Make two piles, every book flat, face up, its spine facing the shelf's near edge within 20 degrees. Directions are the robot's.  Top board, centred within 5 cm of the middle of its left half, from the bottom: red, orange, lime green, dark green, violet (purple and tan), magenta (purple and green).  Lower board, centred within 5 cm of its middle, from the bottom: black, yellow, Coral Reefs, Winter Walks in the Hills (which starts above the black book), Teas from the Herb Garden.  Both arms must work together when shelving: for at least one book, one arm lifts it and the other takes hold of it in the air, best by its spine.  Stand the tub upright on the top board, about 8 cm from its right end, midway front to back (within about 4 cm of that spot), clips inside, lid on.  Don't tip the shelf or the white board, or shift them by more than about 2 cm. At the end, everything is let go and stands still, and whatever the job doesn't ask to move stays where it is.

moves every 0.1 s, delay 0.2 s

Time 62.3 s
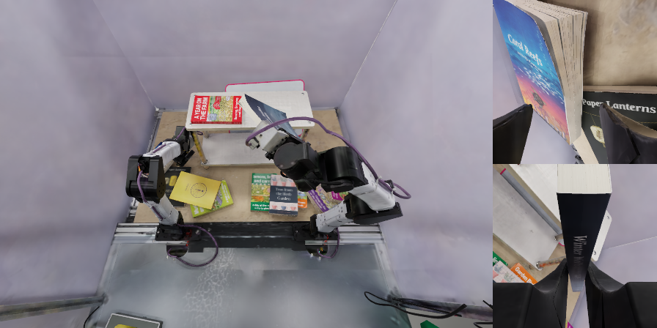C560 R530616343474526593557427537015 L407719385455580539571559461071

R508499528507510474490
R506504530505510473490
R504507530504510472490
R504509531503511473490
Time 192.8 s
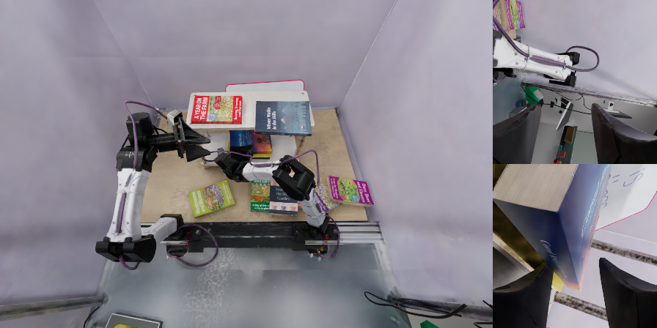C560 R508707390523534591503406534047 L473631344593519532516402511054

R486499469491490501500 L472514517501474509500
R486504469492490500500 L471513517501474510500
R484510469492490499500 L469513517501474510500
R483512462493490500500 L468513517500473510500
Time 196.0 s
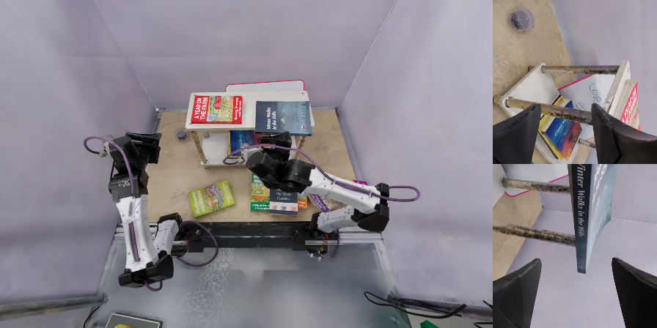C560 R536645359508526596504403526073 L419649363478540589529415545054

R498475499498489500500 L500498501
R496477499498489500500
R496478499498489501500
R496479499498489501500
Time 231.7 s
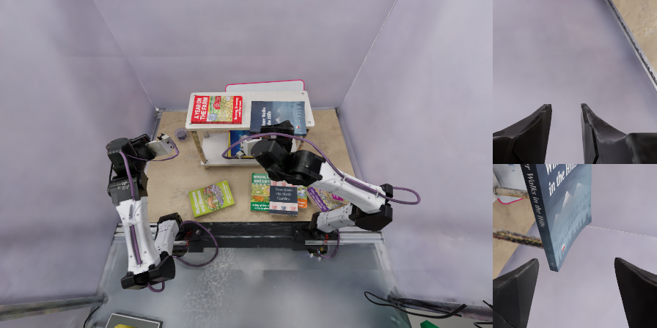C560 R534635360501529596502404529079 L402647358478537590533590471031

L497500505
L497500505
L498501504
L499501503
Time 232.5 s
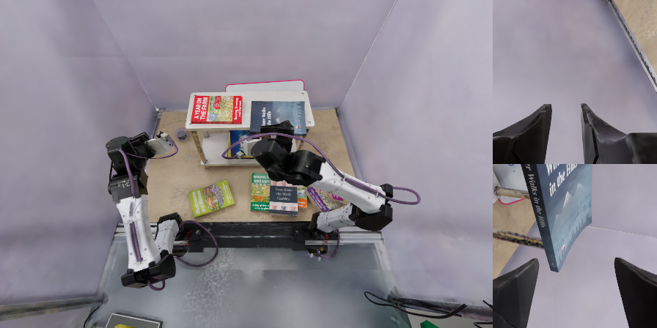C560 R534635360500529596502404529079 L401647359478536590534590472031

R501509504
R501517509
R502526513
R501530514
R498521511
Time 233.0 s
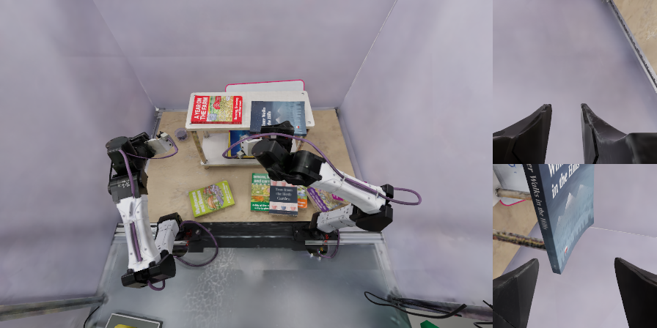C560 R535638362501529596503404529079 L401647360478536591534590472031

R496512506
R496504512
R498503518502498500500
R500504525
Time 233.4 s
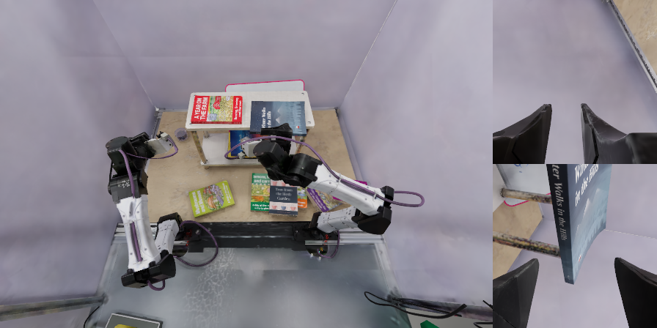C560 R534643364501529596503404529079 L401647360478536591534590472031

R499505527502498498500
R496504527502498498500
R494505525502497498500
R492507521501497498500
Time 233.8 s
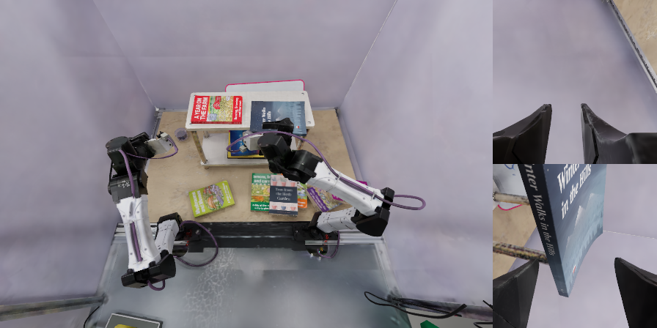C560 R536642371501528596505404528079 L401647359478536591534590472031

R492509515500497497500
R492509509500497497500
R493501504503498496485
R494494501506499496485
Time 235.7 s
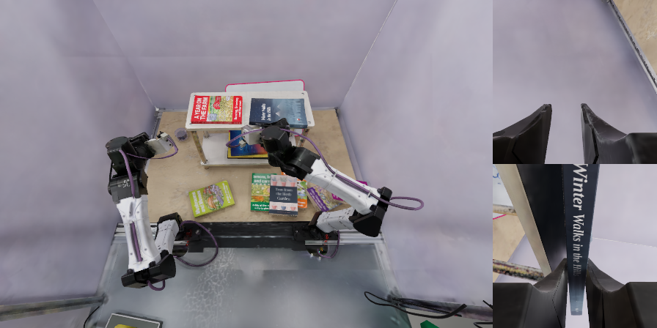C560 R534640376499523597500403523015 L401647359478536591534590472031

R501495501
R501496501
R500497501
hold
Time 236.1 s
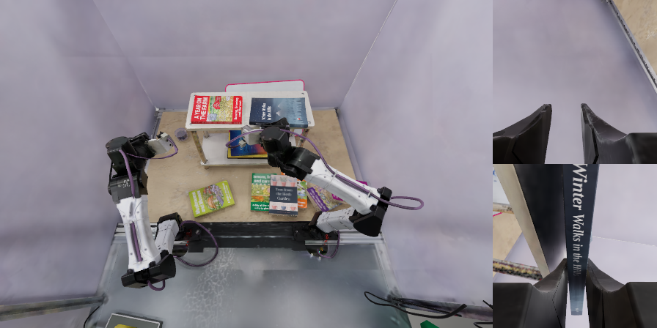C560 R535639376500522598499402522015 L401647359478536591534590472031

hold
hold
hold
hold
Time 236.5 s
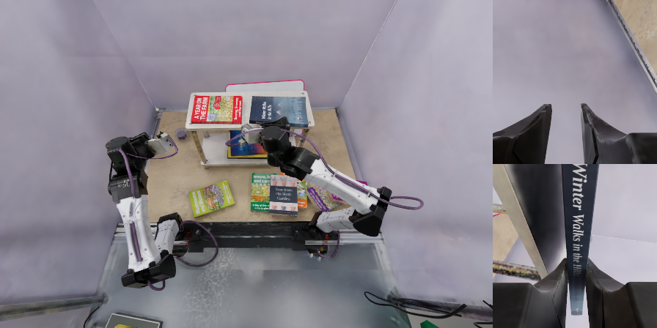C560 R535638377501520598500402520015 L401647359478536590534590472031

R500486499
R500472499
R498462485501497501490
R498459470503496502490
R497472456503494500490
R499482451504494499490
R504485451504495500490
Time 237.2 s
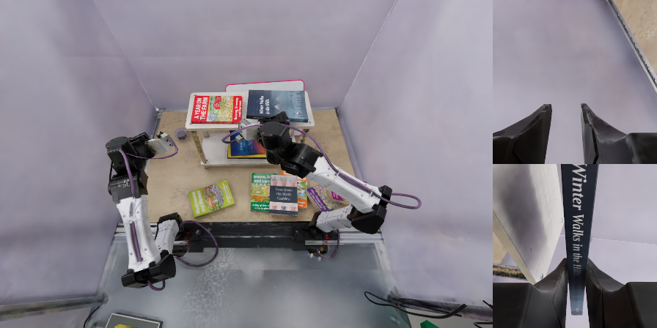C560 R531629373496518598502402518015 L401647359478536590534590472031

R504491453505496501490
R501500455504497500490
R495509457503496498490
R489516461503496499490
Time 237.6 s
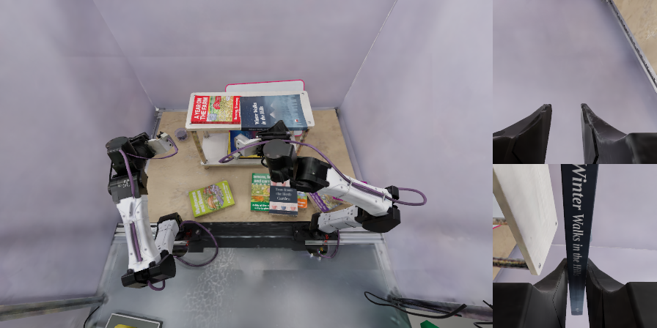C560 R527623357486512598503401513015 L401647359478536590534590472031

R486521464502496500490
R487523467502496501490
R487526471502496502490
R487530474502497502490
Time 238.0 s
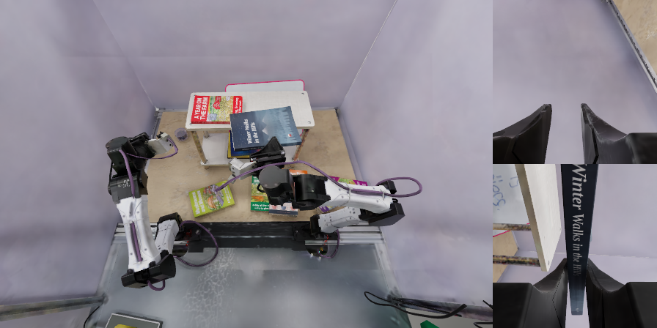C560 R521627344477510597500400510015 L401647359478536590534590472031

R486534476501497502490
R493523485
R492526489
R490534492500501502490
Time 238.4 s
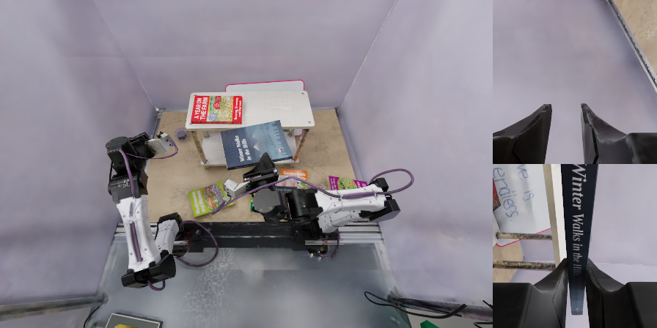C560 R515636335470508595500400508015 L401647359478536590534590472031

R486545491
R484551496
R485549504499502499490
R488546511498503500490
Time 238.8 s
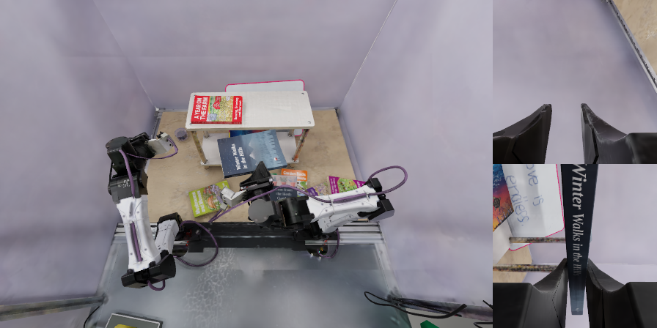C560 R511645332469507595503400508015 L401647359478536590534590472031

R490541521497504500490
R492539530497505500490
R493538536496505499490
R494534539497504498490
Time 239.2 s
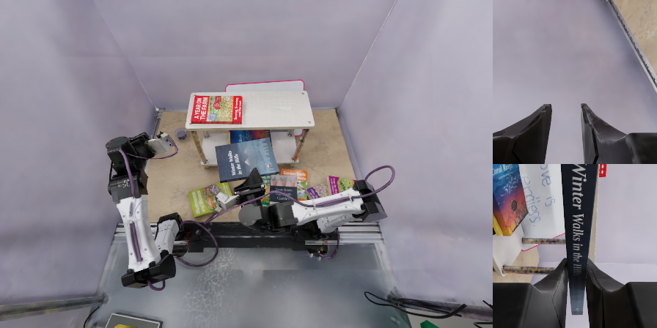C560 R508657335473508596502400509015 L401647359478536590534590472031

R494531541497503497490
R495528539498502497490
R495521529498500497490
R494517524498499497490
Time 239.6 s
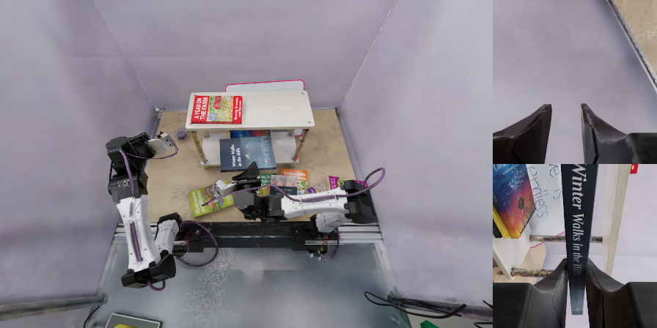C560 R507667349484510598504401511015 L401647359478536590534590472031

R495515521498498497490
R496514521498498496490
R497514520499498496490
R497513516499498496490
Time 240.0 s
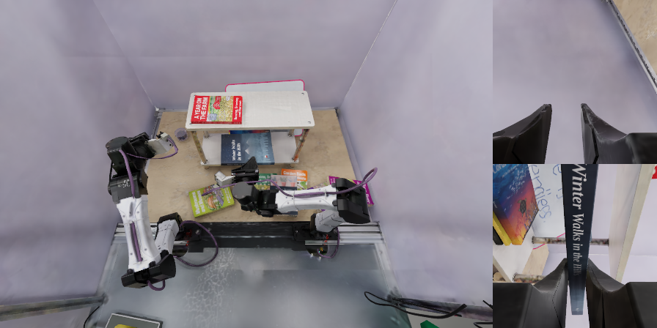C560 R507670356487510599505401511015 L401647359478536590534590472031

R496512513499497496490
R497512512498497496490
R498511511498497496490
R498511511498498496490
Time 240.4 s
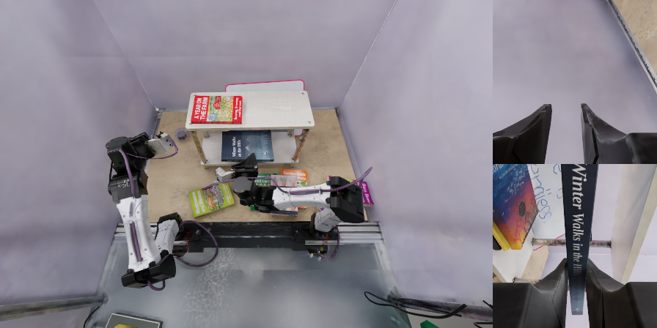C560 R507672360488510599504401511015 L401647359478536590534590472031

R498511511498498496490
R497511508498497496490
R497508506498497497490
R497506503499497497490
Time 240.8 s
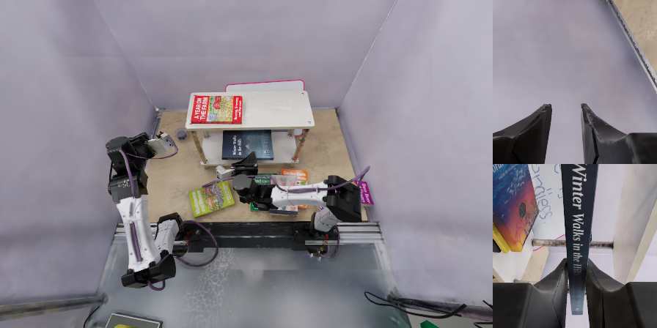C560 R507673362489511599503401511015 L401647359478536590534590472031

R497506503499497497490
R498506503499497497490
R498506503498497497490
R499506502498497497490
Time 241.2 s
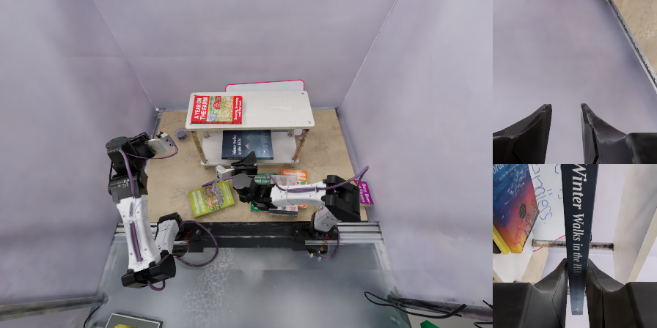C560 R507673362489510599503401511015 L401647359478536590534590472031

R500506501499498497490
R500505500499499497490
R501503500
hold
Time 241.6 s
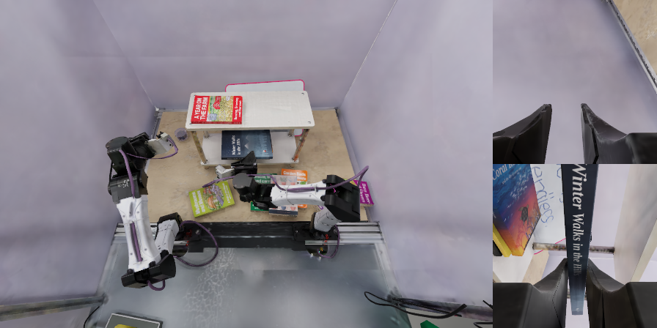C560 R506674363487511598502401512015 L401647359478536590534590472031

hold
hold
hold
hold
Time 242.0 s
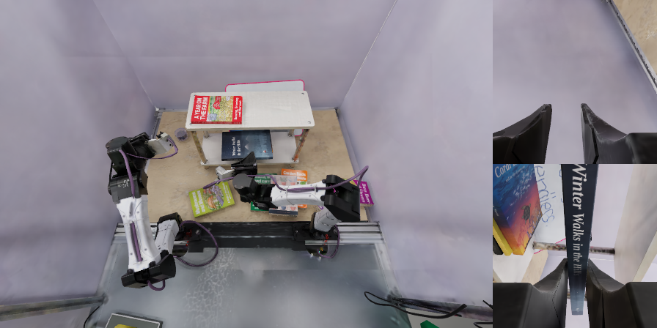C560 R506675363486512598500401512015 L401647359478536590534590472031

R500498500
hold
R500498500
R500498500
R500498500
R500498500
R500498500
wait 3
R502503514
R503508528
R503513541
R499512534
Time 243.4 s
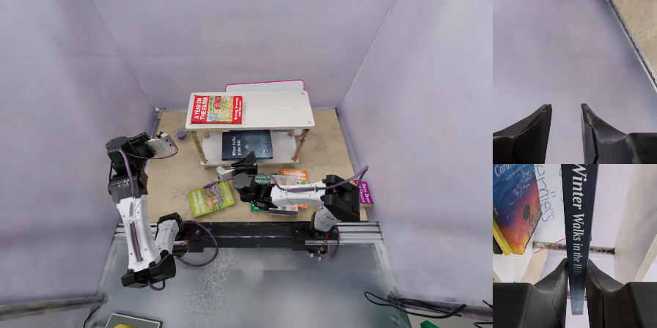C560 R507676364488513598499401513015 L401647359478536591534590472031

R495511532501496502490
R493509533502494503490
R493510539503494503490
R494507533503495503490
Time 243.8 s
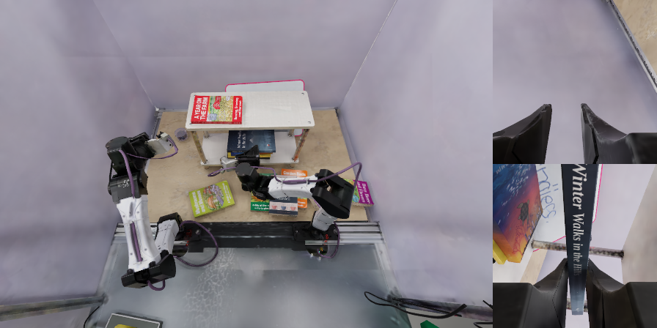C560 R510682377493514599497401514015 L401647359478536591534590472031

R492513526503495504490
R488517519504494505490
R487518516504494507490
R488522514504494506490
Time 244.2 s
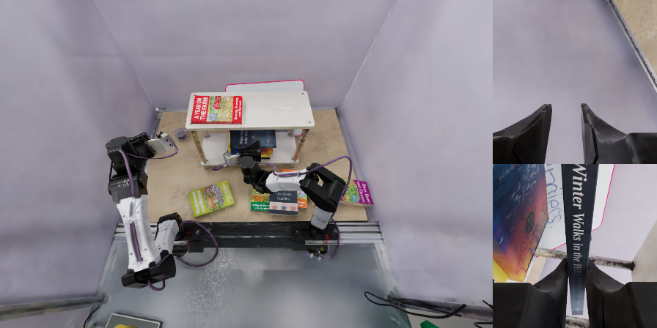C560 R513688386495515599494401515015 L401647359478536591534590472031

R493519511504495506490
R494514508504496506490
R494511505504496506490
R495509503503496505490
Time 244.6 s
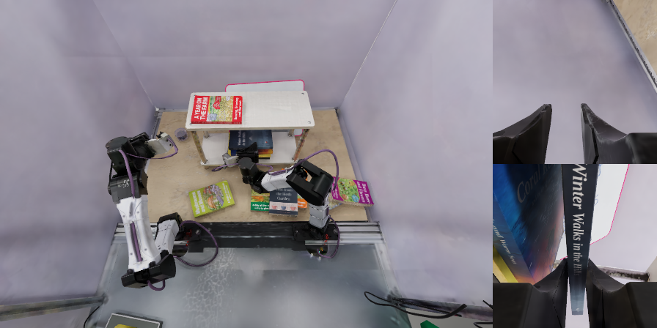C560 R510697390492515599495401514015 L401647359478536591534590472031

R497508503503496504490
R497509502502496503490
R497510502501496502490
R497511501501496502490
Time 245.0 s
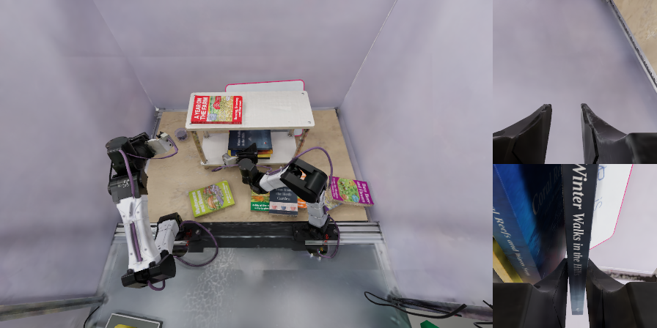C560 R510700392492512599498401512015 L401647359478536591534590472031

R498512501500496501490
R498513501500495500490
R498512501500495500490
R498512500499495499490
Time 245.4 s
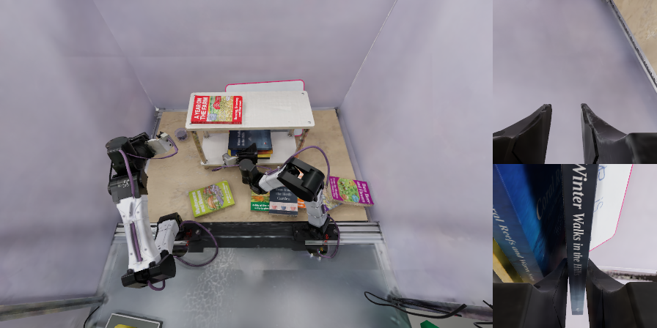C560 R510701392492511599500401511015 L401647359478536591534590472031

R498511499499496499490
R498511499498496499490
R498511498498496499490
R498510498498495499490
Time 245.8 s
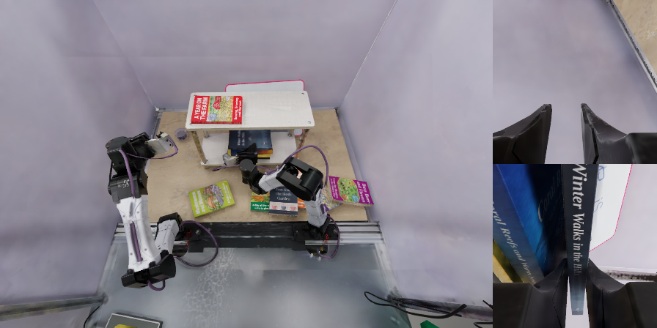C560 R510702393492510599500400510015 L401647359478536591534590472031

R498510498498496499490
R498510498498496499490
R498509499498497499490
R497509499498497499490
R497508499498498499490
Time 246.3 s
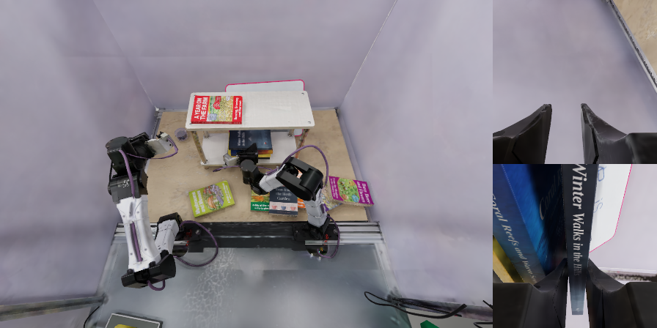C560 R510702393491509599500400509015 L401647359478536591534590472031

R497508499498498499490
R497508499498498499490
R497507499498498499490
R497507499498498499490
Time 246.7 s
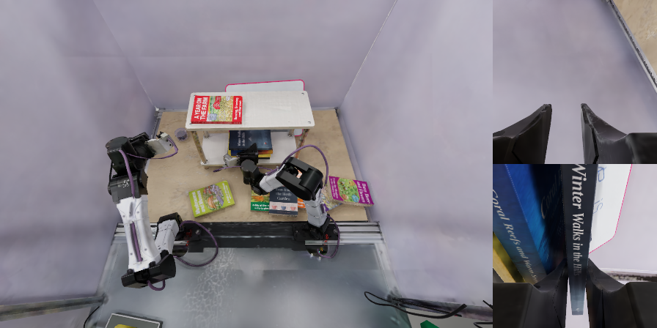C560 R510702393490509599500400509015 L401647359478536591534590472031

R497506499
R498506499
R498505499
R498505499
R498505499
R499505500
R499505500
R499504501491499499507
R498503502484499499500
R498501503478499499514
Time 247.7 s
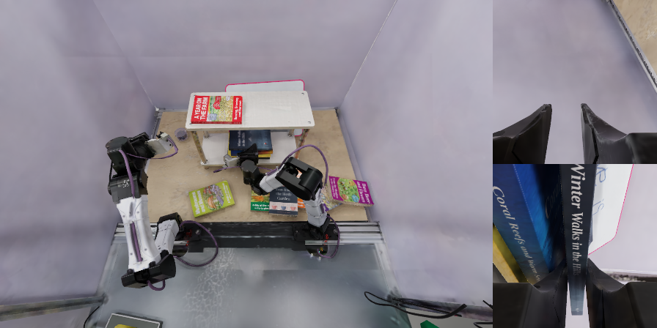C560 R510703393490509599500400509015 L401647359478536591534590472031

R498498505475499499506
R500496504474500498514
R501497503474500498509
R504497494481501498509
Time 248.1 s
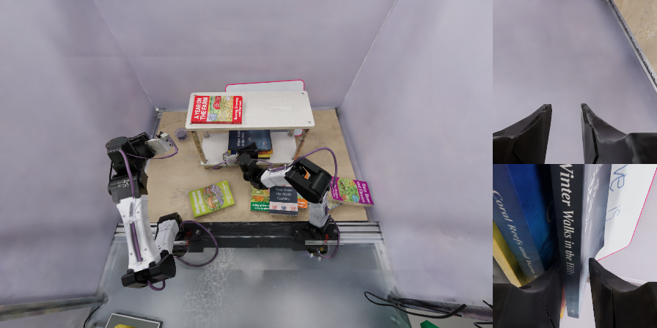C560 R509704394488527595500404527025 L401647359478536591534590472031

R504500486488500498500
R505500480494500498500
R507500483497501496500
R507500482498502495500
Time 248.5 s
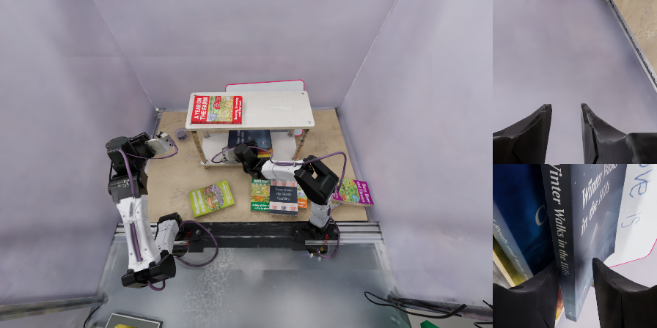C560 R508703394487544589502410544032 L401647359478536591534590472031

R507500482499502495500
R507500481500502495500
R508500479500502494500
R508500480500502494500
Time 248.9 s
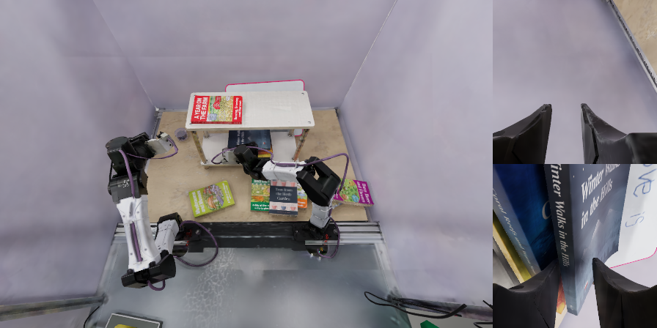C560 R508703392486545588503411546032 L401647359478536591534590472031

R509500482500503494500
R510500485500503494500
R510500488500503494500
R510500490501503493500
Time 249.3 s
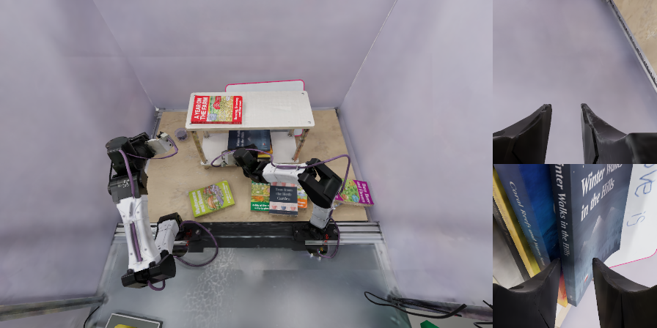C560 R508703389485545588503411546032 L401647359478536591534590472031

R510500490501503493500
R510499490501503493500
R511500491501502493500
R511499491501502493500
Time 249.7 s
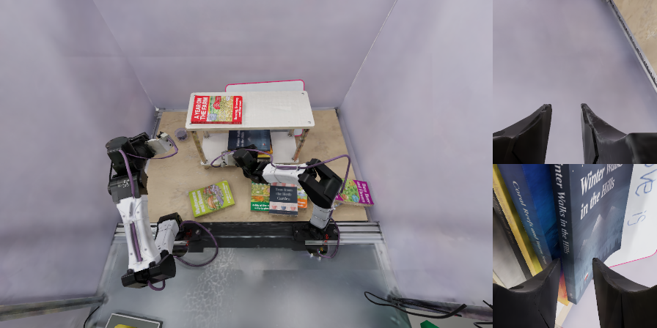C560 R508703388485545588503411546032 L401647359478536591534590472031

R510499491501502493500
R510500492500502493500
R510500492500503493500
R510500484500503493500
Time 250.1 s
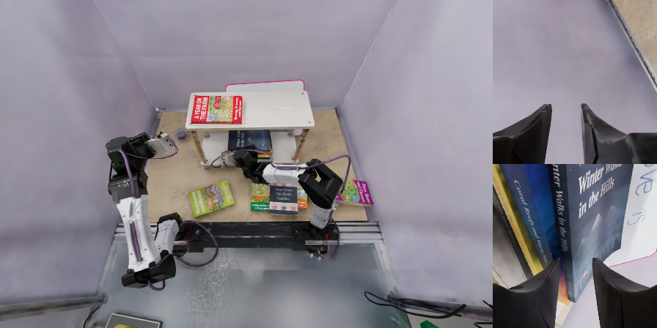C560 R508703388485545588503411546032 L401647359478536591534590472031

R511501475500503493500
R511506472500502493500 L514508500499506501500
R512512473500502493500 L527515501498513502500
R512502486504504494500 L531519501498514502500
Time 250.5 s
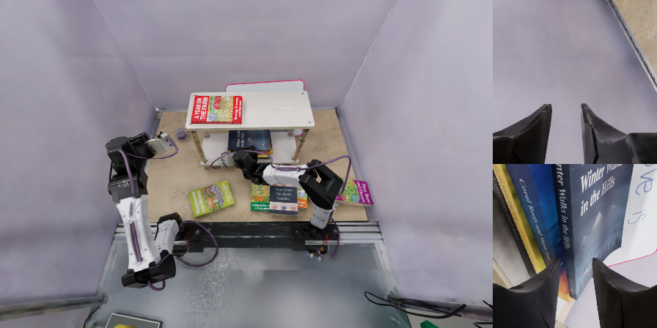C560 R507706383484549586501413549033 L402646359478536591534590472031

R508483488510506500500 L537529503496518503494
R505476480512507501500 L540532504496520503494
R505474478512507501500 L534531505495518503495
R509467479513510503500 L537531505496520504500
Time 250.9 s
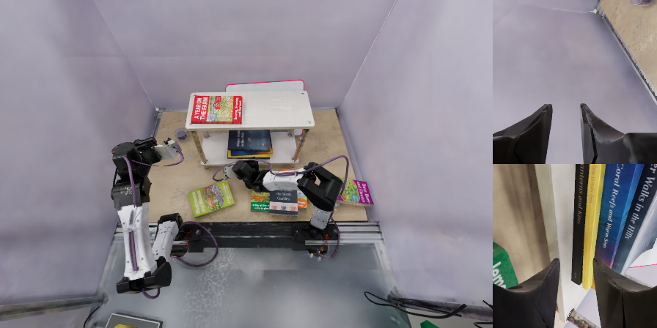C560 R509716374484557581494418556033 L411650358490535593527591468026

R516461483515514506500 L540528504497521504500
R518458488515515506500 L537527504498519503500
R523460496515518509500 L540527504498521503494
R526462503514522511500 L540527503499521503494
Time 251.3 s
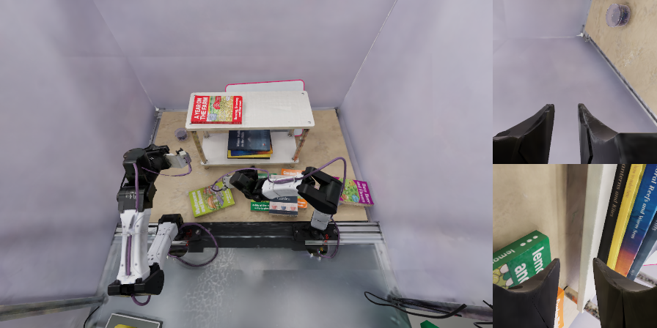C560 R509718365485558580495419558033 L420656358504539592519590461026

R527463509514522511500 L537524503499519503500
R528463509514523512500 L541526502499520503500
R529463510514524513500 L542525502499521504500
R528463511514523512500 L538525502499519503500
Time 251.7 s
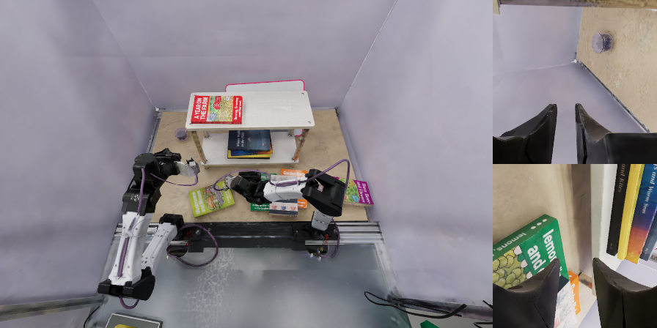C560 R513718361490559580507420559033 L430663358519541589509590457020

R530464512514524512500 L539526501499519504494
R530465512514524512500 L541526500499520504494
R527465512514523511500 L540524500499519503500
R527464512515523512505 L541526499499520503500
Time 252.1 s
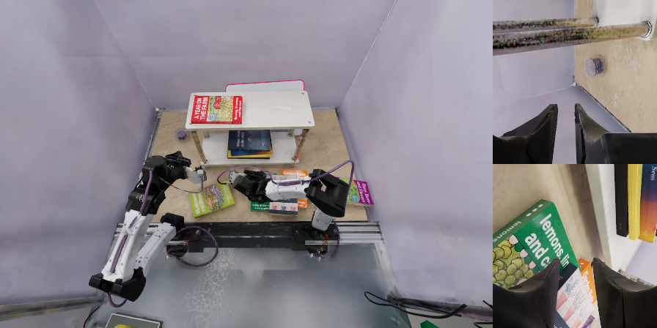C560 R518718360497560580525423559033 L440669358533543584499589455017

R527465511515523512505 L542528500499520503500
R525464512516522511500 L542529500498520504500
R525464513516522511500 L546531498498521504494
R526465513515522511500 L546530498498521504494
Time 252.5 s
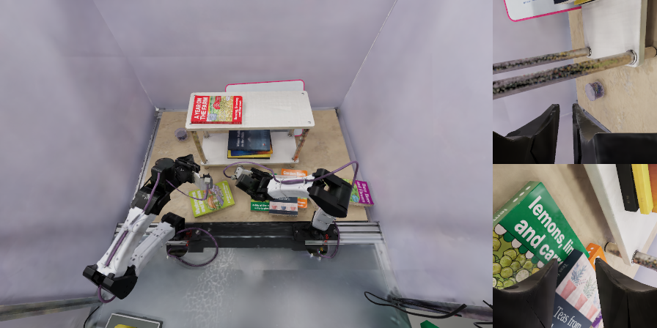C560 R525719358506562578544428554038 L452676357548545575487589456015

R525465513515521510500 L545529496499520503500
R524465513515521510500 L546529495499520503500
R523466512515520510500 L547529493499520503500
R521467512515519509500 L546528492500520503500
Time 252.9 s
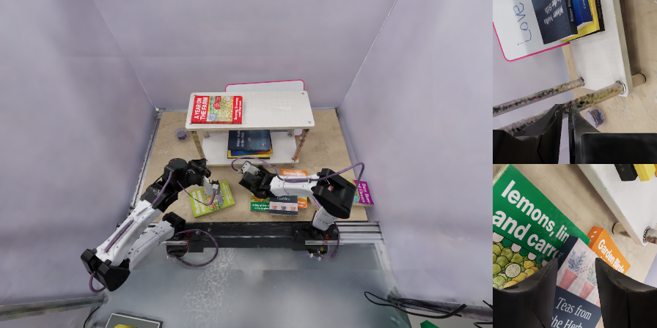C560 R531719357514564575560434545038 L464683357558549565475587457009

R521467512515519510500 L546529491500521503500
R520469512514519510500 L546529489500521503500
R519470512514518509500 L545527488500521503500
R519471511513518509505 L546528485500522502500
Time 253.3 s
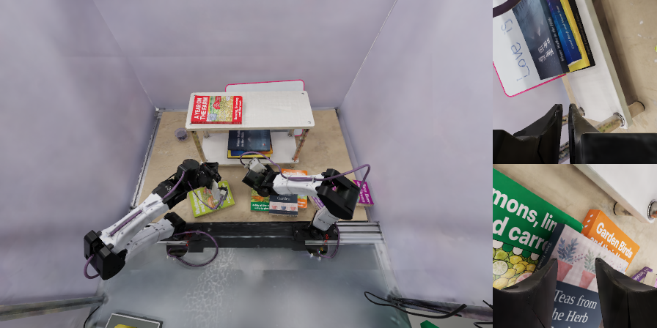C560 R537719356521566572572440534038 L476690356566552554465585461009

R518472510513518509505 L545528484500522502500
R517472511513517509500 L544529482500521502500
R518472510512518509500 L544527480501522501491
R518473510512518509500 L545527479501522501491
